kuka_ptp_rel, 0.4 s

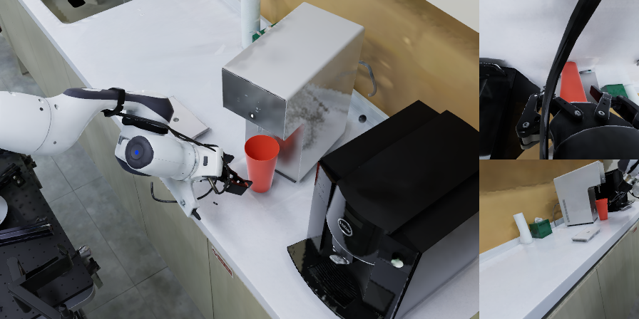R joints -96 40 62 -122 16 180 -63, 584 -403 108, 74 -2 -68, 7 100 4, 84. Camera 79 -1126 1193, 37 53 -76, 82 -57 0

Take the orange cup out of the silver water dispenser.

PTP_REL {A1 1.38, A2 0.93, A3 -1.21, A4 -0.35, A5 -0.17, A6 1.39, A7 -0.30}
GRIP(83.8)
